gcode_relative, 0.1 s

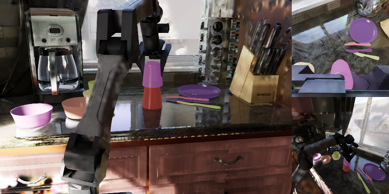R 452 -204 128, 45 -20 -87, -41 -91 0, 66. Camera -456 -73 298, 96 -11 -27, -12 -99 0

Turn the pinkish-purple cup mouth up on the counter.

G91 G1 X0.0 Y0.1 Z1.4 A0.0 B-0.1 C0.2 S60.8
